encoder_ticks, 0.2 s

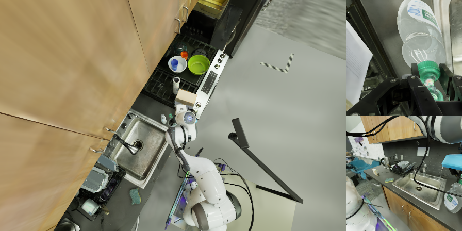R joints -10 -11 -45 -125 4 135 -35, 348 -472 391, 32 -14 -94, 40 92 0, 31. Camera 247 -208 1466, 10 -25 -96, -93 -36 0
1940,1922,1533,629,2090,3588,1655,31

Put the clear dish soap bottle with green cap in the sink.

1929,1873,1575,606,2038,3574,1715,0
